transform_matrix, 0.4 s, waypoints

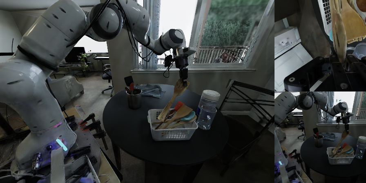R 660 -271 325, -34 -46 -82, 72 43 -54, 11. Camera 68 -495 577, 59 66 -46, 74 -68 -3
matrix: -0.605 0.721 -0.338 0.660 0.774 0.434 -0.461 -0.271 -0.185 -0.541 -0.821 0.325; gripper: 0.011

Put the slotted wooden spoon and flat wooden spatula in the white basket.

matrix: -0.594 0.714 -0.371 0.636 0.789 0.427 -0.443 -0.268 -0.158 -0.555 -0.817 0.223; gripper: 0.000
